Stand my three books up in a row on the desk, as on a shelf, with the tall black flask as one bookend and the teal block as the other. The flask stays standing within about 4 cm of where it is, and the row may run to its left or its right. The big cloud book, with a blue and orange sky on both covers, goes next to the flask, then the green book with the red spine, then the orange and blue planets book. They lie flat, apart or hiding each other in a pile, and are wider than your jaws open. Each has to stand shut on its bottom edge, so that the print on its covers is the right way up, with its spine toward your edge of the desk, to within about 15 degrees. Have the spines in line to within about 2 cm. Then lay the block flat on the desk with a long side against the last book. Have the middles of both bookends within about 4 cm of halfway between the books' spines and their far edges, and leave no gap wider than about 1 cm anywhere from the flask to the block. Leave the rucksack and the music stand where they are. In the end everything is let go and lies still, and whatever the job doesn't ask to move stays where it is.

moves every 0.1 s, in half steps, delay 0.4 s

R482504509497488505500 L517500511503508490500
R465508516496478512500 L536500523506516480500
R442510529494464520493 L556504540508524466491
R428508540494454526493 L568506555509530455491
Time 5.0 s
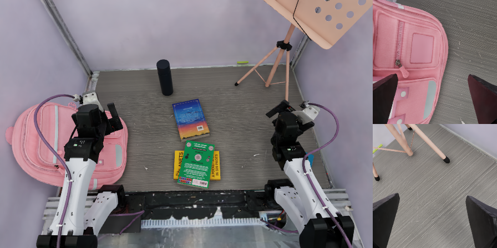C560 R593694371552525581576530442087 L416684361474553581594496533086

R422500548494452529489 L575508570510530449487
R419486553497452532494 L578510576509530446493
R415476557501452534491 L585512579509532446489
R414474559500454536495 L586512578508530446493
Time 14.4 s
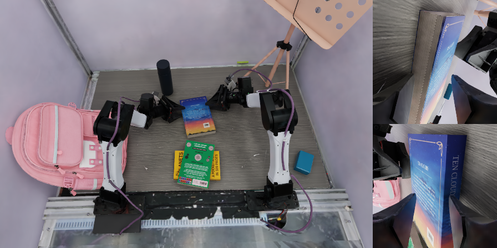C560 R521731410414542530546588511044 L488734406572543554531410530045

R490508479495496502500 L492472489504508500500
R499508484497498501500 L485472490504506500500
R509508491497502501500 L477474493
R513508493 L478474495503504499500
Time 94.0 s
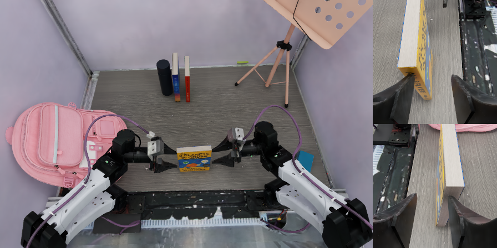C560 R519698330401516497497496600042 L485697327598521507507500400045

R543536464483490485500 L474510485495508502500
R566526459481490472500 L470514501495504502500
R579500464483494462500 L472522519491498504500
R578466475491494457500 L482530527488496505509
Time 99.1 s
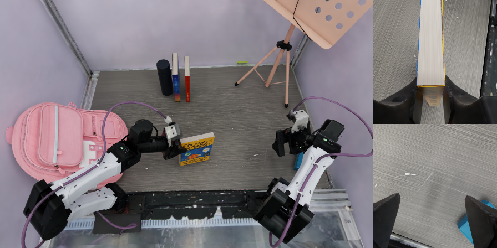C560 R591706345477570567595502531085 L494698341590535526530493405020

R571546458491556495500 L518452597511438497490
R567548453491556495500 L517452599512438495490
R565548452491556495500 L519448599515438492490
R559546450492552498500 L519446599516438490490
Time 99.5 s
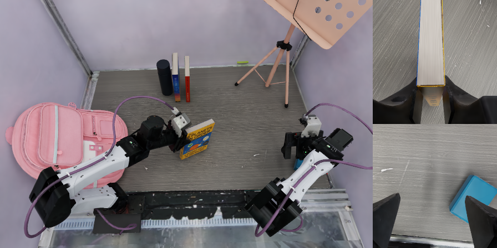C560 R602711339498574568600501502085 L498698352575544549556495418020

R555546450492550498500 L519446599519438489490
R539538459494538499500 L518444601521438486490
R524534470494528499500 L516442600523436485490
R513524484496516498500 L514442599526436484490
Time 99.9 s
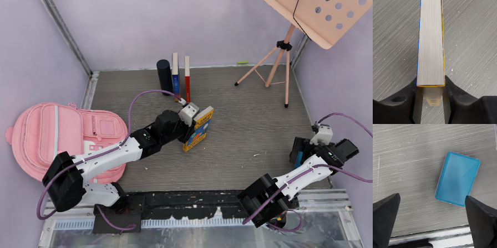C560 R610717332516576563597500476085 L501699364558547566575499434020

R507520490498510499500 L515440598526436484490
R504516493498508499500 L513438597529436483490
R504516493498508499500 L511440593531436484490
R503516495498506499500 L509446592530438486490
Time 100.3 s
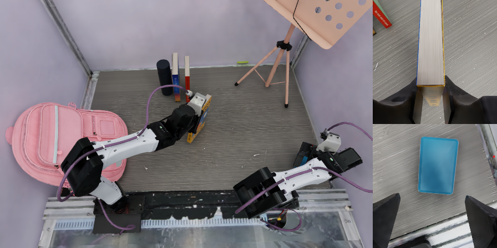C560 R614720328524577559593500462085 L505699374541546579588503452020

R503516495498506499500 L510450590530440486490
R503514495 L515452598527450487490
R504508497 L517454603523458489490
R503502499 L511454593521468490490
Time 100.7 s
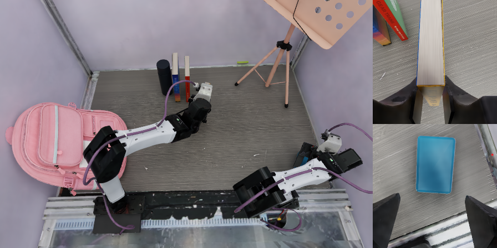C560 R615720327526577558592499461085 L510698389518539590598505479020

L504454581516476490490
L481460555512480495490
L471460535511482497490
L469462520510484498490
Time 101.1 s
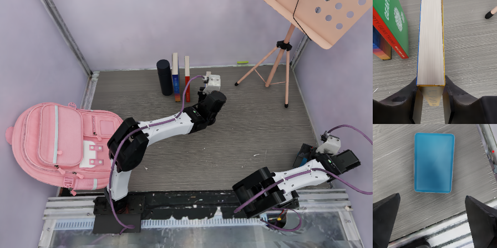C560 R615722327527578557591499459085 L518697400506532595600503493020

L473464513510486498490
L475464514508488497490
L476464512508488497490
L478464511508490497490
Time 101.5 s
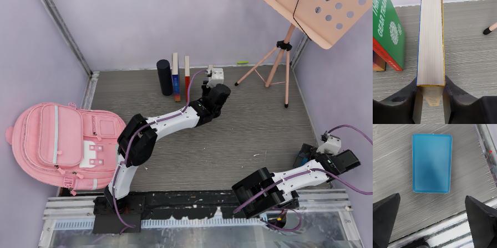C560 R615722327528577557591498458085 L520697407502530596600501497020

L481468511508492497490
L486474506506494496490
L494478504505498496490
L500478500
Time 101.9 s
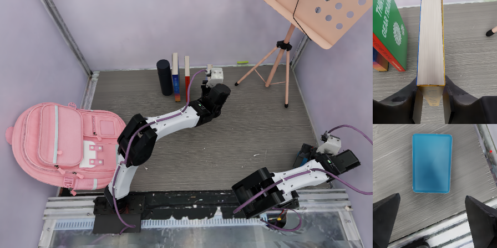C560 R615722327528577557591498458085 L519696408500529596600501500020

L504480497
L505480498
L504482497
L504484497
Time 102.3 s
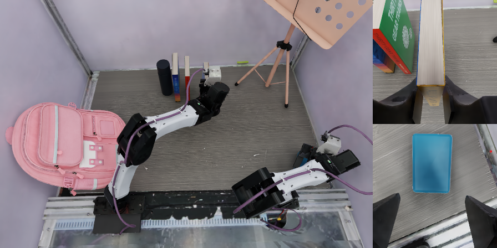C560 R615722327528578557591498458085 L516695409496527596600502504020

L504488497
L504498497
L504508497
L504514497
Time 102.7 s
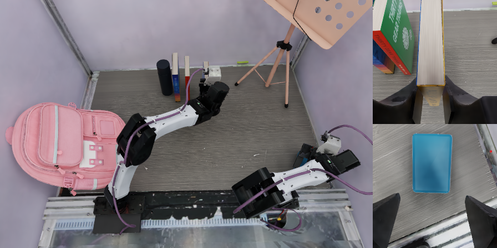C560 R615722327528578557591498458085 L517693409496526596600500504020

L504514497
L504514497
L504514497
L503512499
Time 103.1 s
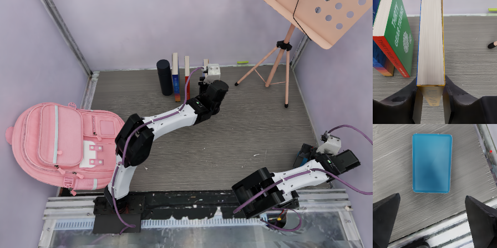C560 R615722327528578557591498458085 L517691409497525597600498504020

L503512499
L503512499
L501512498
L500512500
L500512500
L499512511498502504490
L497514523495504504490
L491518549495504504490
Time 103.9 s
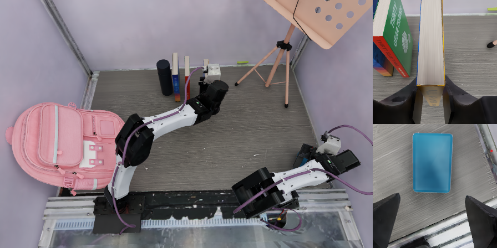C560 R615722327527578557591499458085 L517691409498525597600498503020

L480520575496504503490
L473524596
L470526602496500503490
L479524597
L488518588501500498490
L496522570
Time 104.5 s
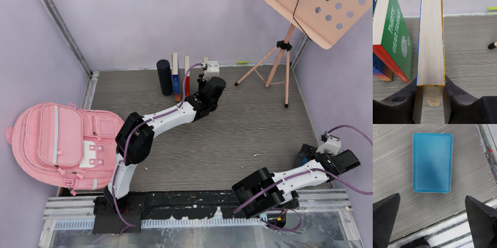C560 R615722327527578557591499458085 L515692414500526596600499501020

L499528555502500496490
L501536537
L502538526
L505534521505500496490
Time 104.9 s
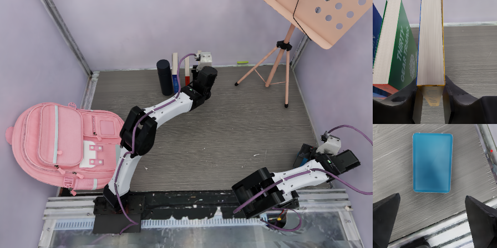C560 R615722327527578557591499458085 L510695429497527596600500503020

L505532516505500496490
L502538514
L499546511
L497544510
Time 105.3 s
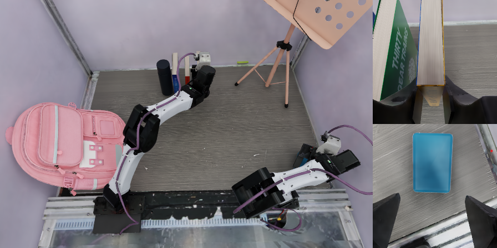C560 R615722327527578557591499458085 L509700433497529596600500503020

L497538510
L499526511500500500514
L499520511500500500510
L499518511500500500518
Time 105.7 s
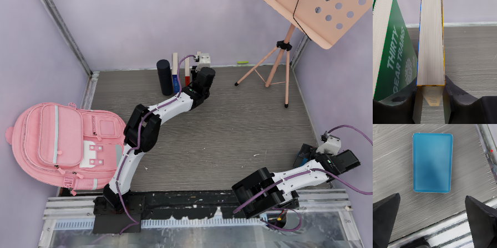C560 R615722327527578557591499458085 L510702433498527596600499503020

L496526507496500503508
L495532504495500504507
L496534503493500505500
L497534501493500505500
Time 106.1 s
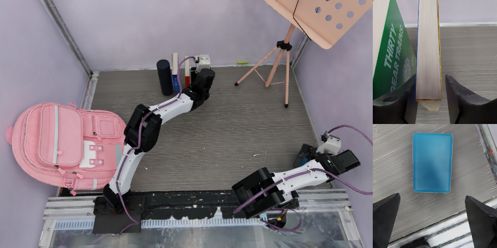C560 R615722327527578557591499458085 L510702434498525597600498502031

L499526497494500504500
L499514497
L500502496
hold
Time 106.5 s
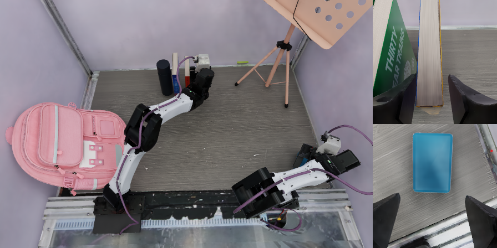C560 R615722327527578557591499458085 L509704435497525597600498503038

hold
L501496498
L501494498
L503492499
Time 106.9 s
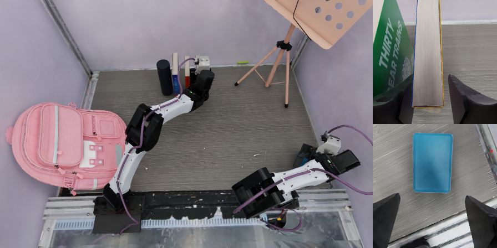C560 R615722327527578557591499458085 L509707435497527596600499503038

L502492501
L502492501
L502492501
L502492501
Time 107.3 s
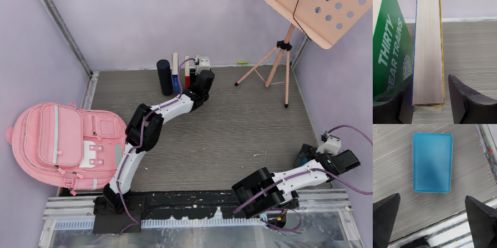C560 R615722327527578557591499458085 L509707434497528596600500503038

L502492501
L502494501
L500496500
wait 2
R514504507502504496500 L500496496
R527508514505508491500 L497494492503500499500
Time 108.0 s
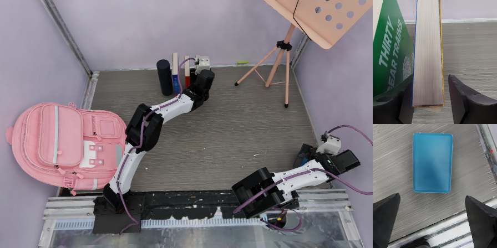C560 R615722327527578557591499458085 L509707434497527596600499503038

R534526526505510489500 L497492476
R538536535505510487500 L495490461503498499500
R536544534501510489500 L496482442
R537544533501510489500 L503462432506498496500
R538534526501510489500 L503448414505508494500
R535528524501508489500 L499446405503516495500
R529516517500506491500 L471446395496528498500
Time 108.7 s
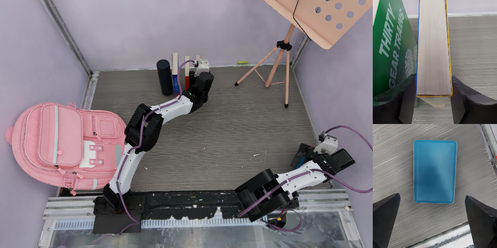C560 R615727330527576558591499458085 L508710432497530595600501503038

R524510510497506492500 L454444393494538499500
R522502505498506490489 L433446389488546501500
R520500501497504492489 L425446392487550504500
R516500499498504495472 L409452402483552507500
